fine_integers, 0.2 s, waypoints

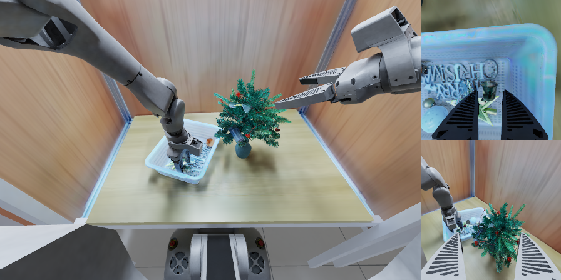R 291 -188 451, 63 52 -57, 71 -69 14, 119. L 349 149 54, 10 0 -99, -93 35 -10, 52. Base. Head 0 44. Camera -114 27 679, 71 0 -70, 0 -100 -1
29131,-18761,45098,-23555,-10934,-13057,11887,34945,14949,5351,-17404,25174,-929,5186,0,0,0,-3,7758

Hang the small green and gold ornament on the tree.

29165,-18836,45102,-23531,-10818,-13119,11887,34983,14977,4193,-17466,25034,-842,5137,-37,28,0,-3,7738
